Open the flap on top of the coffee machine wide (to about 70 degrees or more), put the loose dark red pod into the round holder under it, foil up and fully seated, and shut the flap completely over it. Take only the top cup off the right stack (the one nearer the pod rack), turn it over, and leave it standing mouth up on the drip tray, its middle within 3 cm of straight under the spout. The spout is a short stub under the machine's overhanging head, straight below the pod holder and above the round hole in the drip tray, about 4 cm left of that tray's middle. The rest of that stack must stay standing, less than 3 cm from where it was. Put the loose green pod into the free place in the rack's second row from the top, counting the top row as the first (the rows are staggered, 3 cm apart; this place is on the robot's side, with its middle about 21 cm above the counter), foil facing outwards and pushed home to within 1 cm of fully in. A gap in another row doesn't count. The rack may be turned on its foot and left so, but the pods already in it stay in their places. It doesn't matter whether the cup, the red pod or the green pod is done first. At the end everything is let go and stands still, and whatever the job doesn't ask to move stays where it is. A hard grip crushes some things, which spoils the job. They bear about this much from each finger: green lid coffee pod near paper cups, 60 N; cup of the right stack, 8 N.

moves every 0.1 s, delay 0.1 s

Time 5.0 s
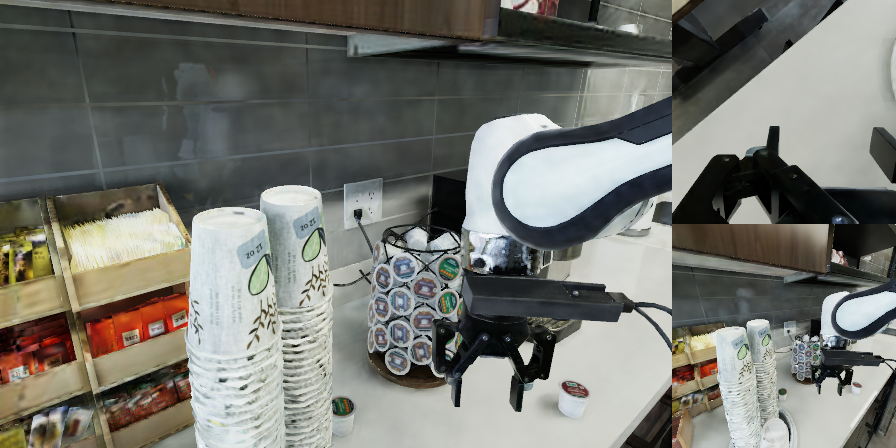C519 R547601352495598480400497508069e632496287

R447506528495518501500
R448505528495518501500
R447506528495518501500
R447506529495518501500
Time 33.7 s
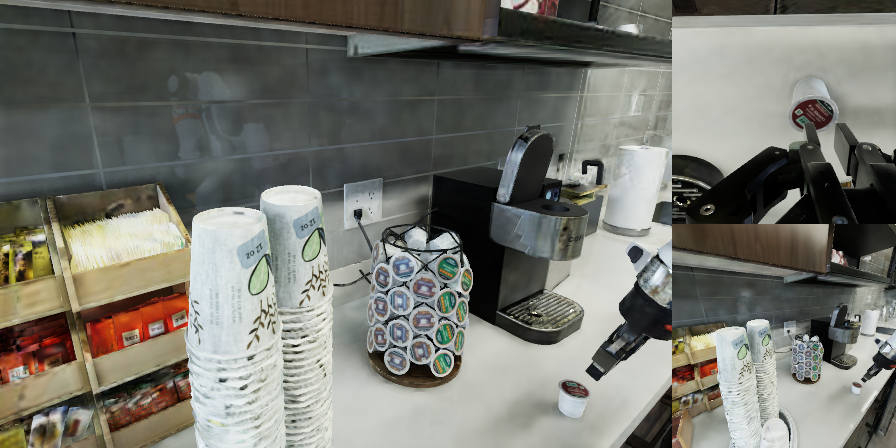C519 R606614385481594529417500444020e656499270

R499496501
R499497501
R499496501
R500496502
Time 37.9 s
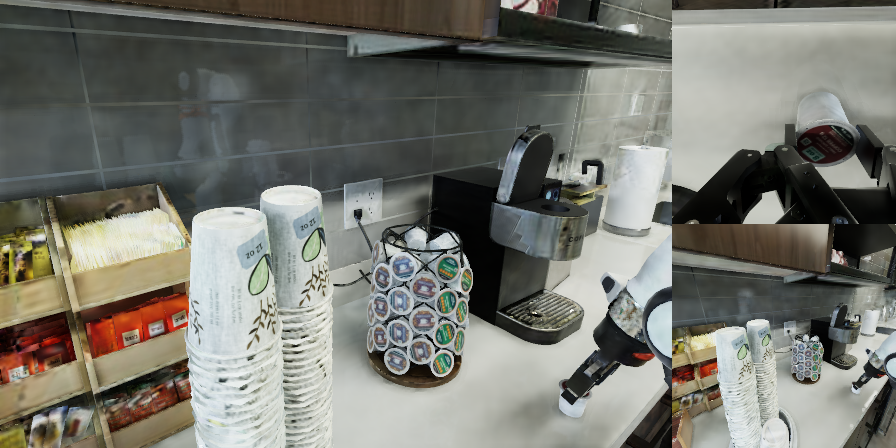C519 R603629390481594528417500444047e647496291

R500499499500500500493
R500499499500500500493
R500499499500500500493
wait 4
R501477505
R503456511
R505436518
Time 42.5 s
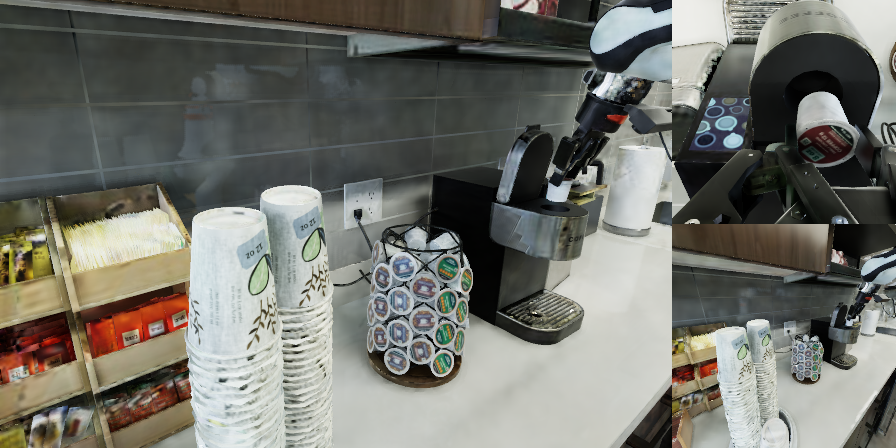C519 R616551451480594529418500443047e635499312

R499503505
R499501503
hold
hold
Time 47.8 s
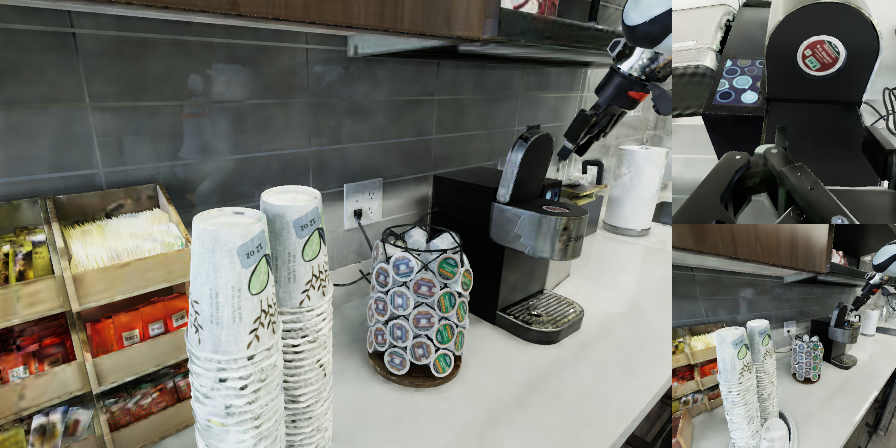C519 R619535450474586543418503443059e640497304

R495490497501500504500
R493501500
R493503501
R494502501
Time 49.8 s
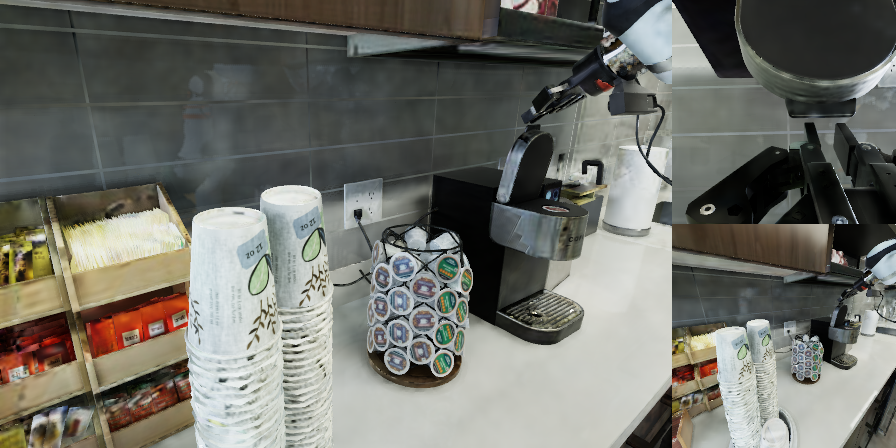C519 R603521470453559566417498444019e636498309

R504507497503499498500
R515501478503499498500
R522501463
R523505459
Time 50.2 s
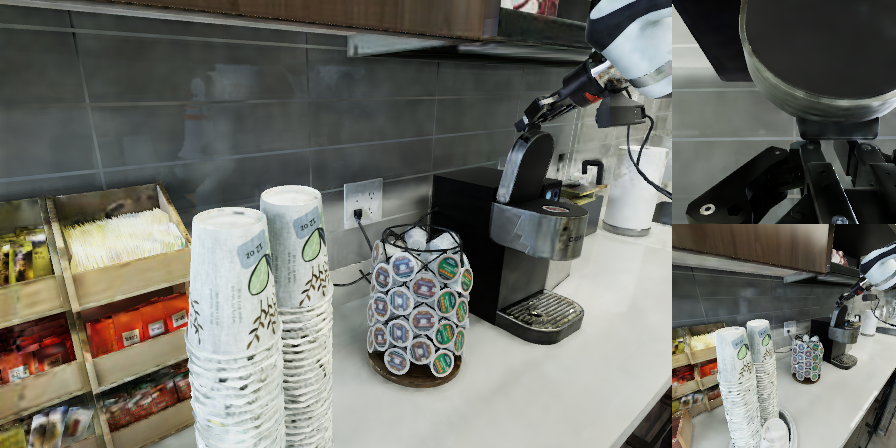C519 R603524473455557568417499445019e634499311

R524514453
R524522451
R521525454499497498500
R520531454499497498500
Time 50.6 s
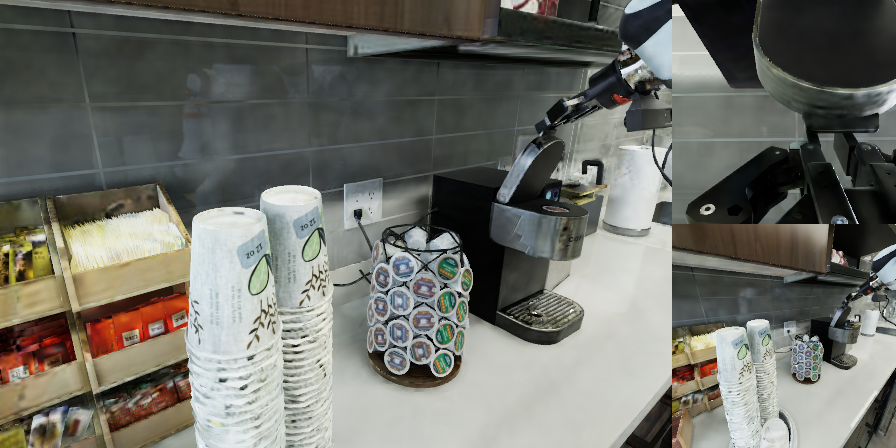C519 R610525464454556569416499445019e641497302

R519536455499497498500
R516535459500498498500
R515539461500498498500
R514541463500498498500
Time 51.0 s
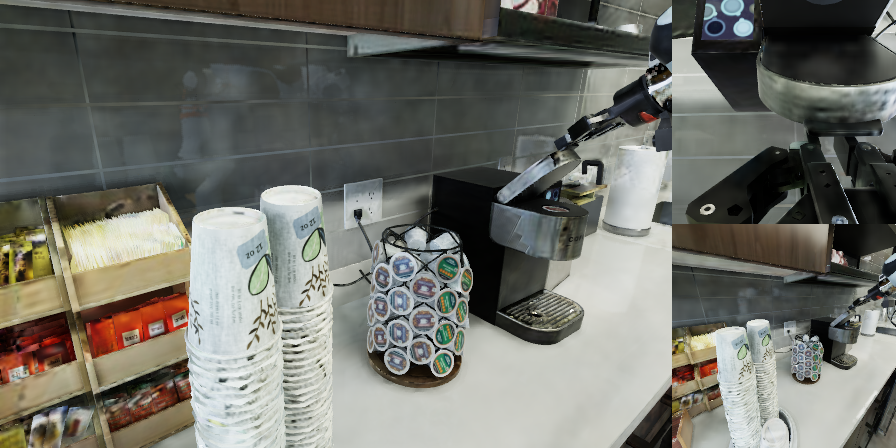C519 R617533455454557568416499445019e647496294

R512539467500497498500
R510542470
R508545474
R504538479
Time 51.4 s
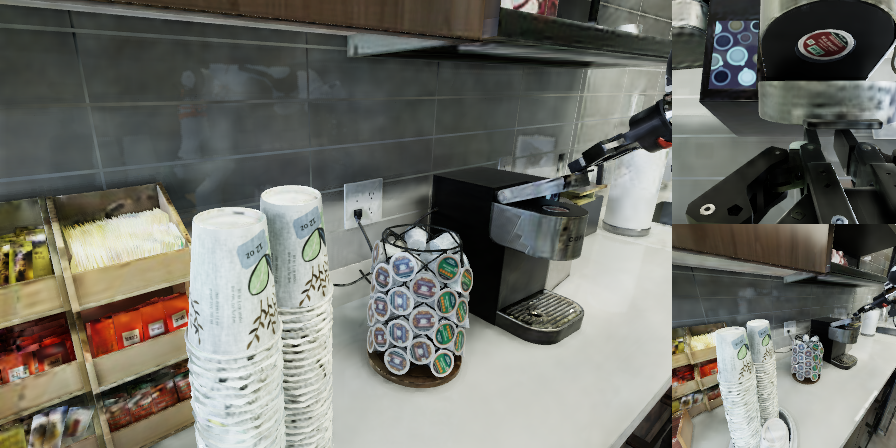C519 R621544448455558568417500445019e651496289

R501536483
R498533486
R497524489
R496516491
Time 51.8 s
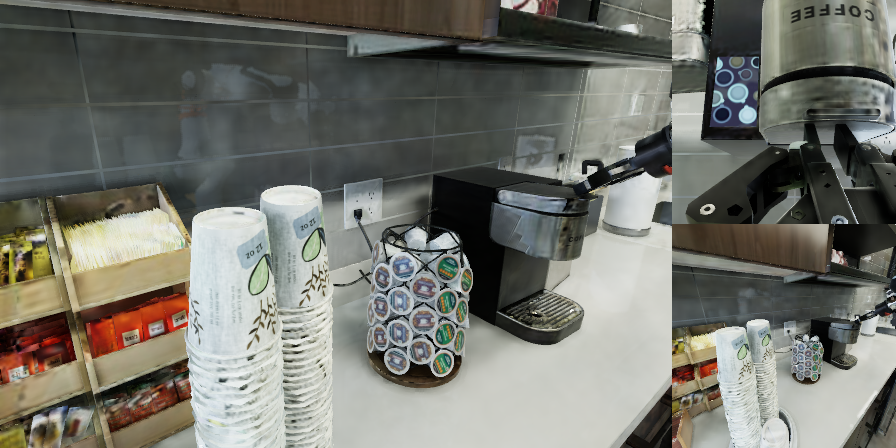C519 R623554445455558568417500445019e653497288

R496509492
R496509492
R503494479505498503500
R510479466509498506500
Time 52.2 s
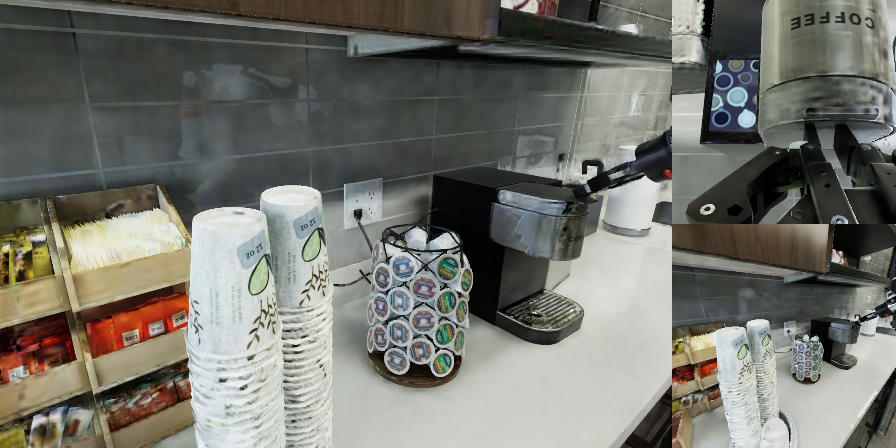C519 R623554445455557568417500445019e654497287

R514477460509498506500
R513476461509498506500
R511479466508499505500
R508484473506499504500
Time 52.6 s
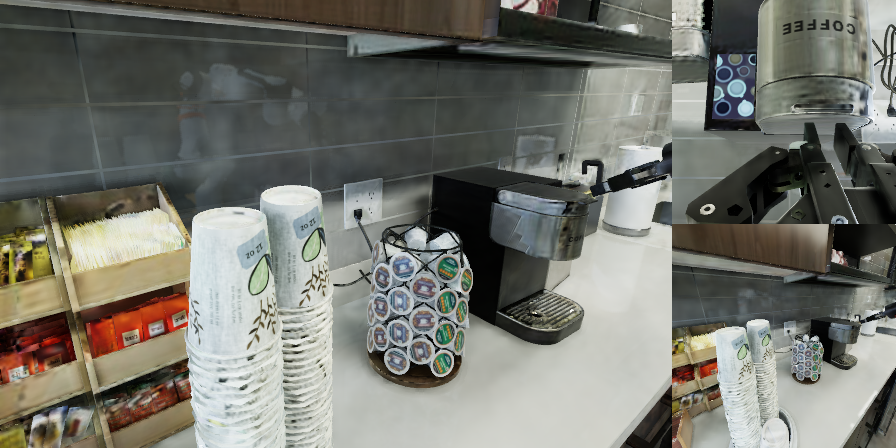C519 R627551436452550572417500444019e662499278

R506488479505499503500
R506490485504499502500
R506491488504500501500
R507491490504500501500
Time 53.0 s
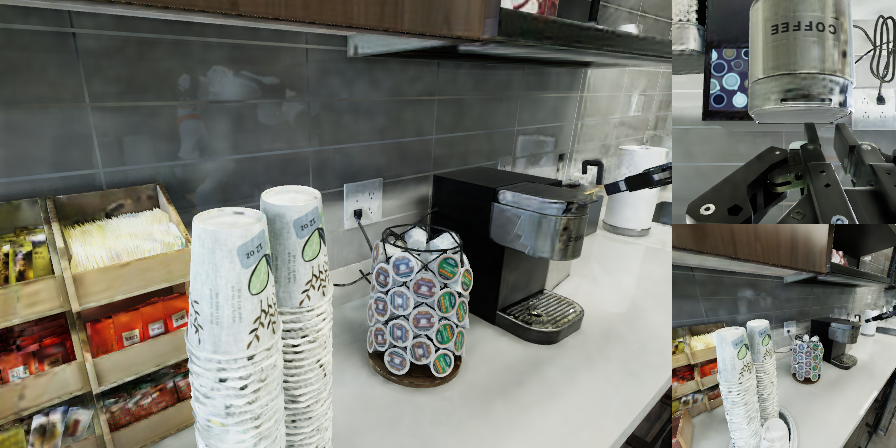C519 R628549430449546573418499443019e667502271

R507490491504500501500
R507490491504500501500
R507490494503501501500
R506491496
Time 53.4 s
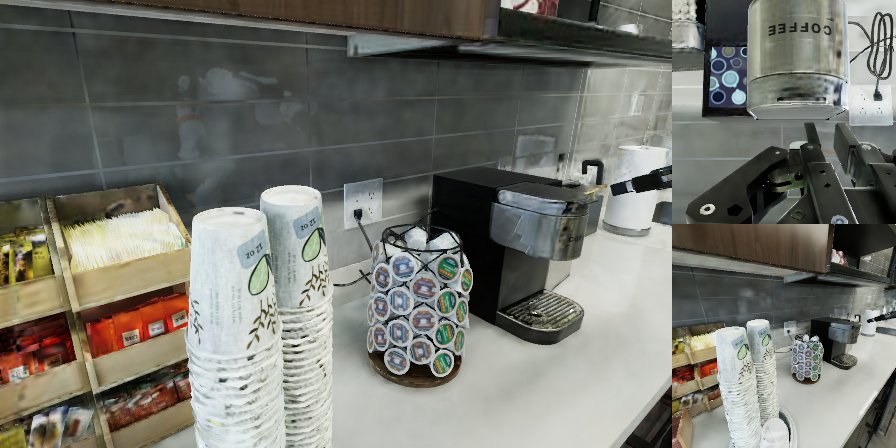C519 R629548428448544574418499443019e669504268

R505492498
R504493499
R504493500
R503493500
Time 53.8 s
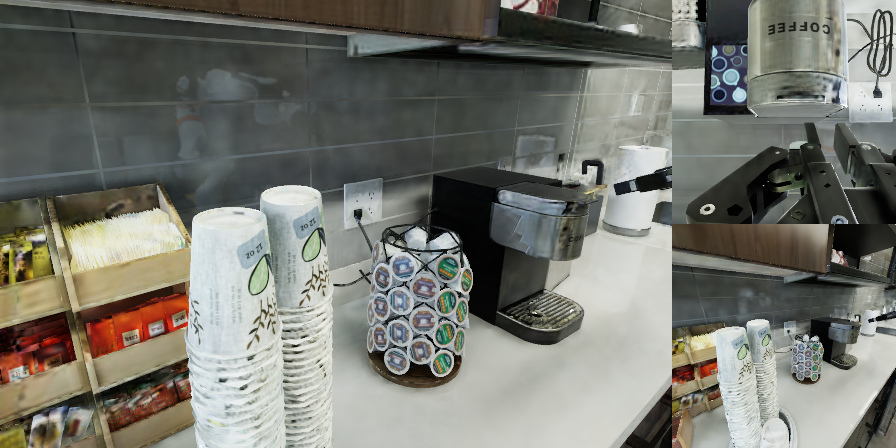C519 R630548427448543574418499443019e670505267

R502495500
R500496501
R499498501
R499499501
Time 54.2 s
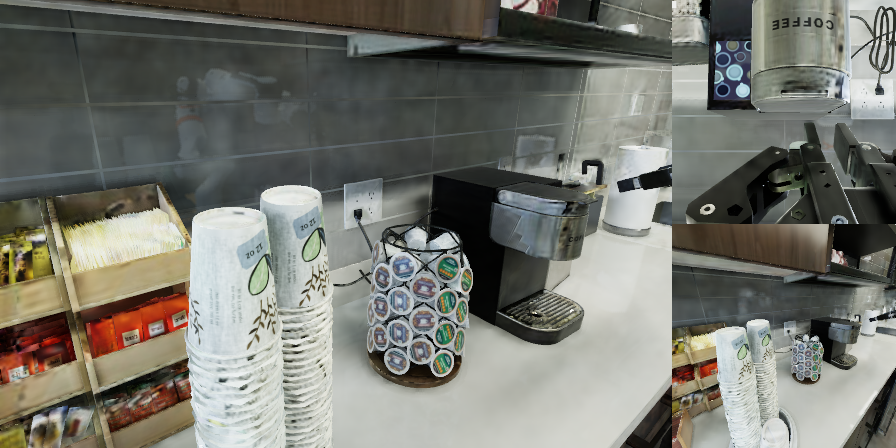C519 R631547427449542575417499444019e670505266

hold
hold
hold
hold
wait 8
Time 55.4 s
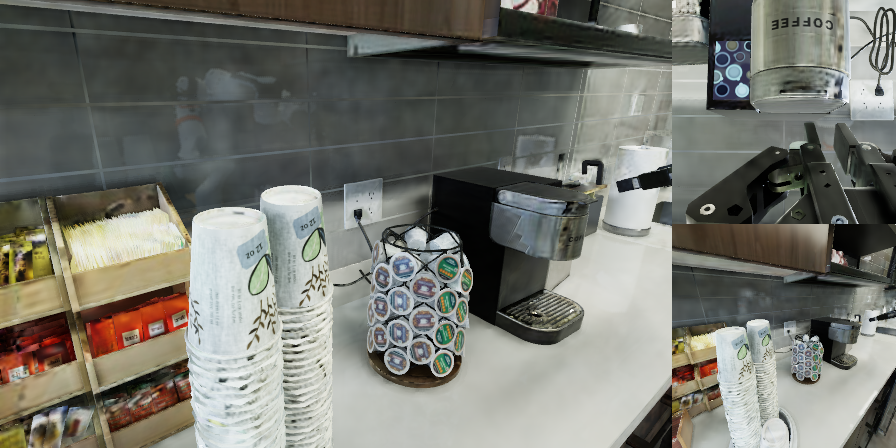C519 R630547427449542575417500444019e670505266

hold
R497498500500499500500e499499500
R488497498500497501500e498499500
R474495494501495502500e496499499
R457492488501491503500e493498498
R440490482502487504500e491498496
R427489475502484504500e489497494
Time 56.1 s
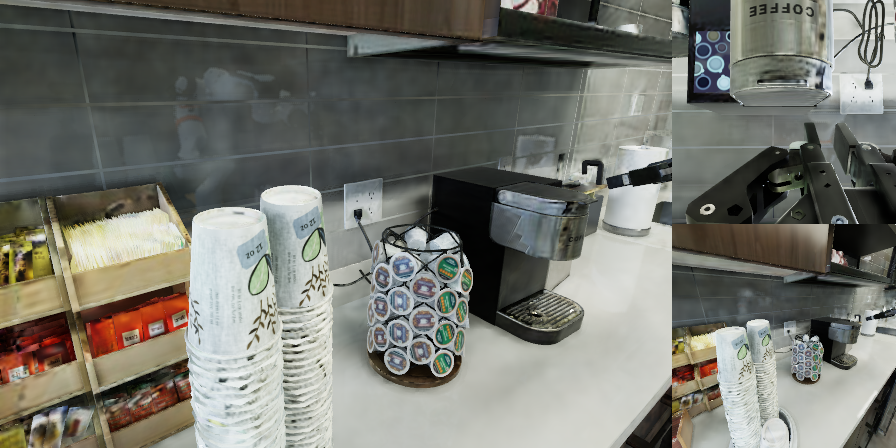C519 R622544425445540573420498440019e669504266

R417488468503482505500e487497492
R409487460504480506500e485498490
R403487452505479507500e484498488
R399487444506478508500e484499486
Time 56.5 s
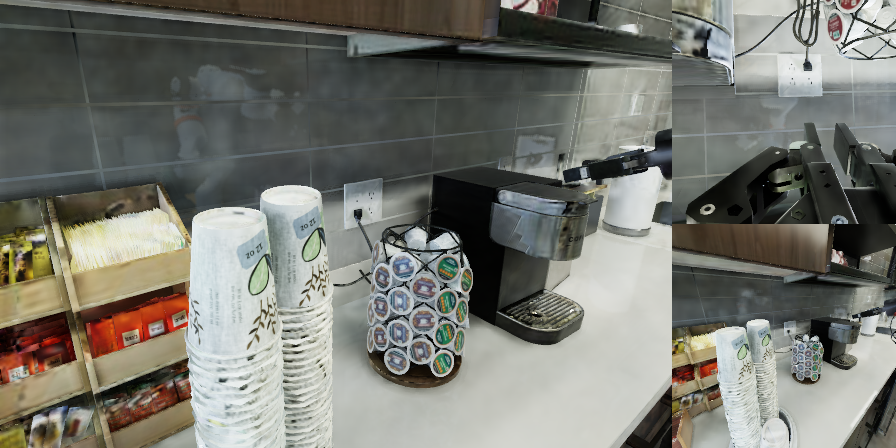C519 R596539416430534563432495427019e664503265

R398488437506478509500e483500484
R399488431507478510500e483501483
R403488427508479510500e483502482
R409489424508480511500e484503481
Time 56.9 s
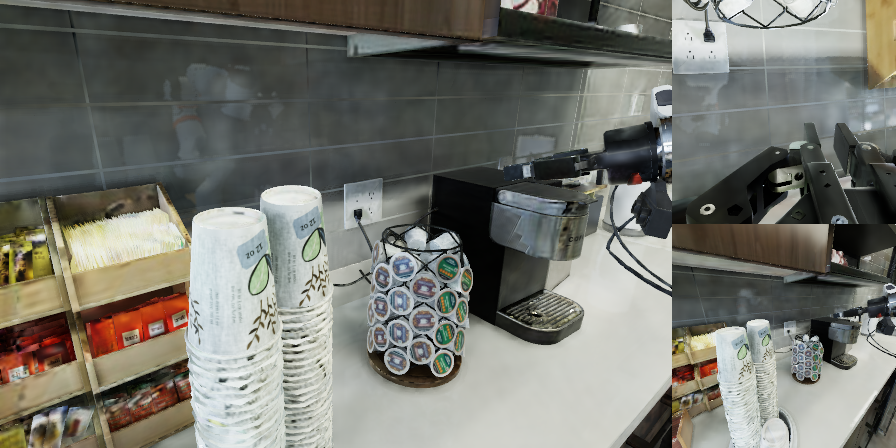C519 R563535398415523547450493414019e659502262

R415489423508481511500e485504481
R423490424509482511500e485505480
R432491426509484512500e486506480
R441493430508486512500e487506480
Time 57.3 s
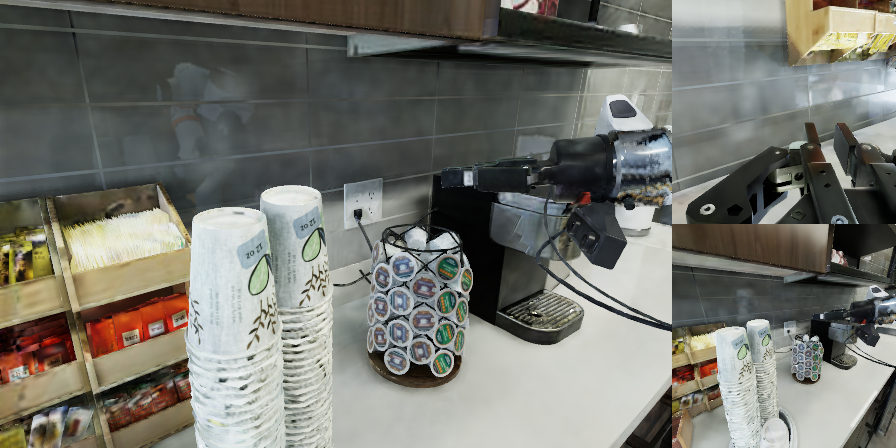C519 R534532375405510530469494405019e653502258

R451495436508489511500e489507481
R460496442508491510500e491507482
R469496450507493509500e493507483
R477496459506494508500e495507484
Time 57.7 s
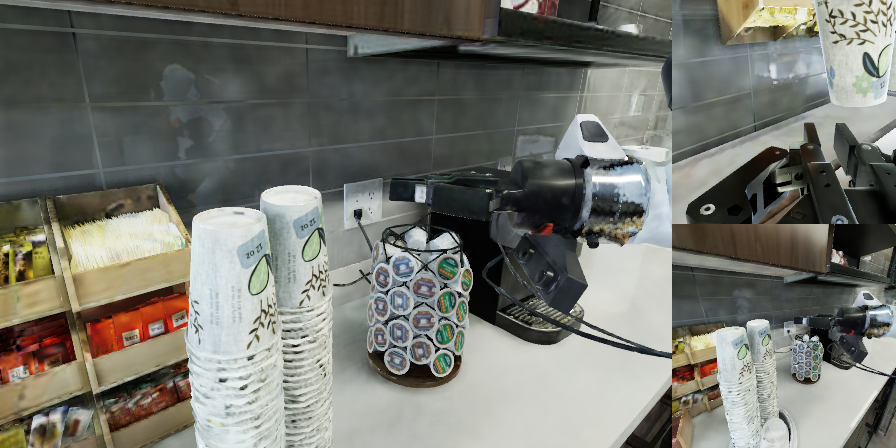C519 R516531355402498519481496402019e649503255

R486496468506496507500e496507485
R494497479505497505500e499506487
R501497488504499503500e501506489
R506497493504499502500
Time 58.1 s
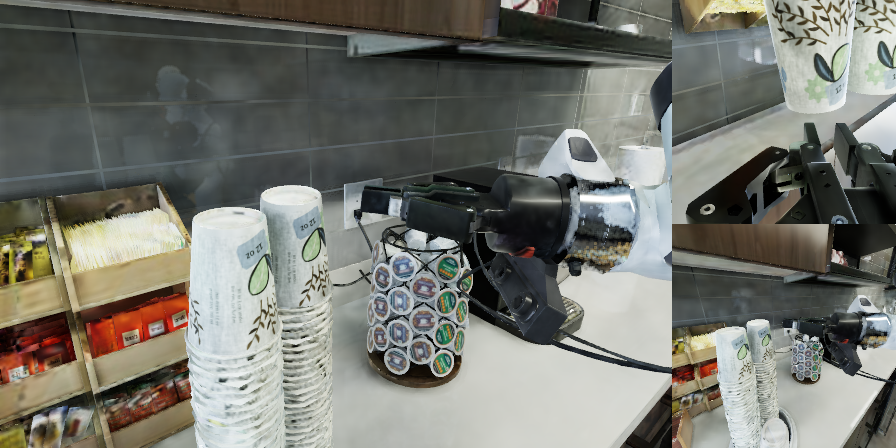C519 R509530346401492514486497401019e647503253

R507496495503500502500
R507497495503500502500
R507497495503500501500
R507497495503499501500
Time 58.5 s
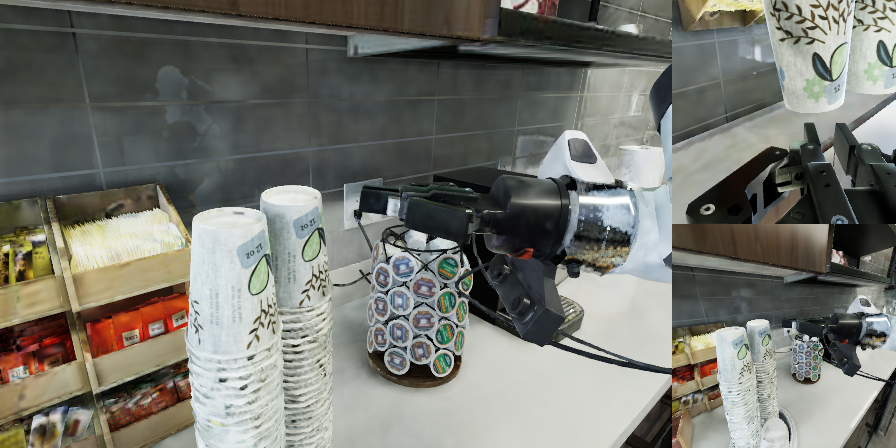C519 R509530346402491515486498401019e647504253

R507497495
R505498496
R503500498
hold
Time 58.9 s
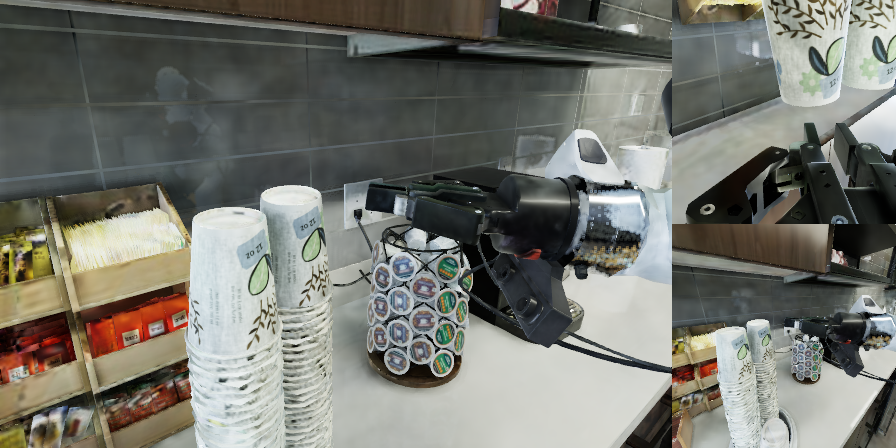C519 R510529345402489514486500401019e648505251

hold
hold
hold
hold
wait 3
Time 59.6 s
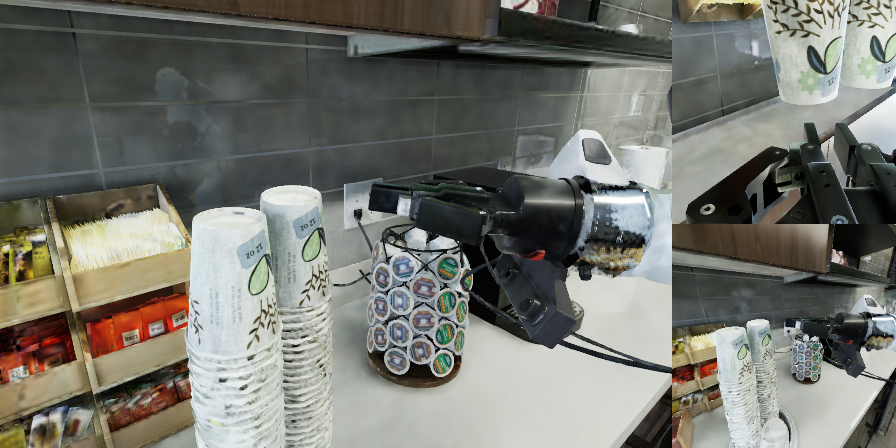C519 R511529345402489514486500401019e648505250

hold
hold
hold
R499498501
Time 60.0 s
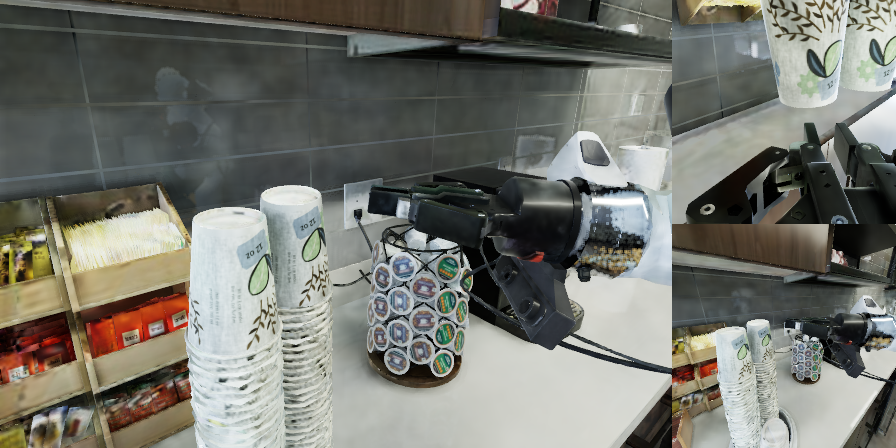C519 R511530345401490513486500401019e648505251

R499498501
R499497501
R491502503503500504540
R483507506505500507540
R476513509507500510540
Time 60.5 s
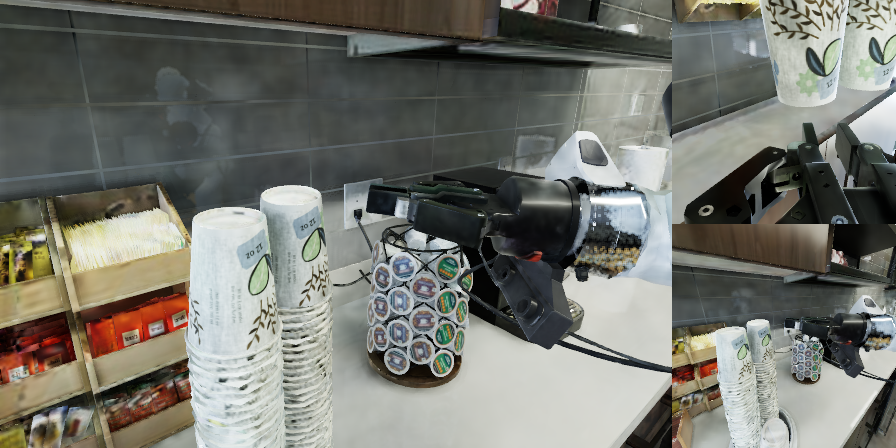C519 R510530344402488512487501401026e647504252

R471517512507501511540
R466515513506501509537
R464510513504502506528
R466504511503502504520
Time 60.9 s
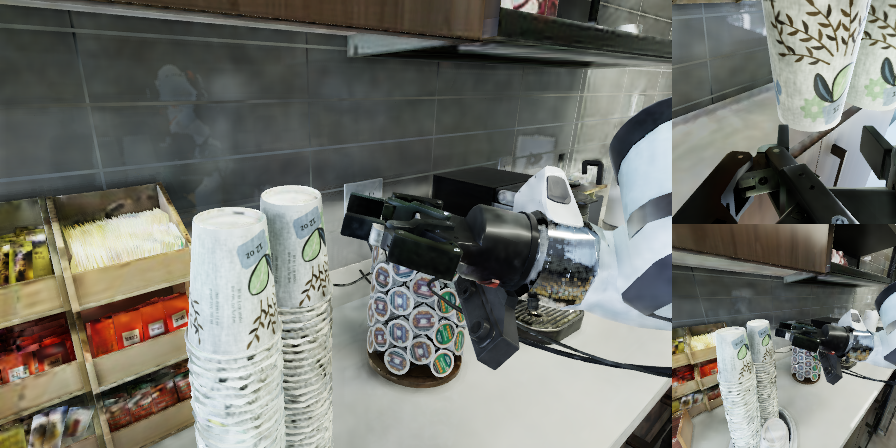C519 R503534346403478510488507401061e639500260

R469500508502502503511
R474498506
R478498504
R482499503
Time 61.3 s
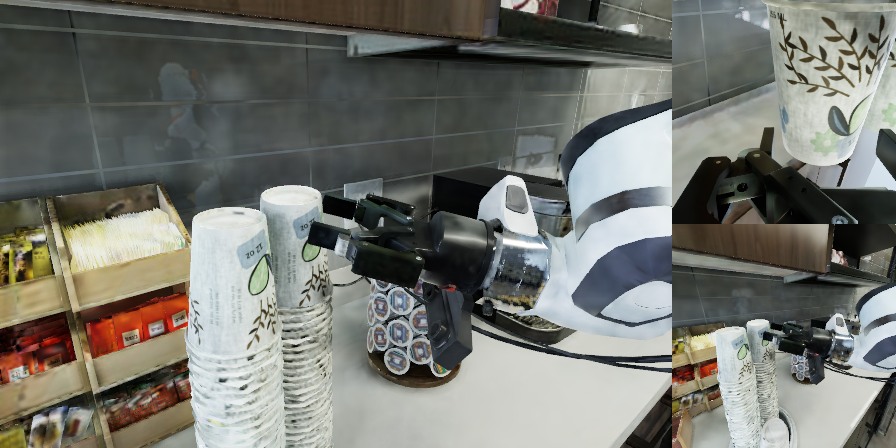C519 R495535348404476510488509401077e634498269

R485500503
R486500502e490500503
R487501502e490501502
R487501502
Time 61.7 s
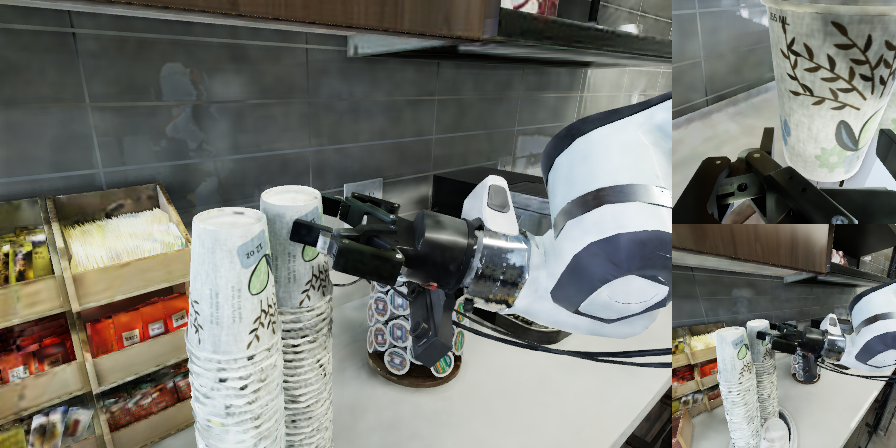C519 R491534349404475509488509401077e632497272

R490501501
R493501501
R495501501
R497502501
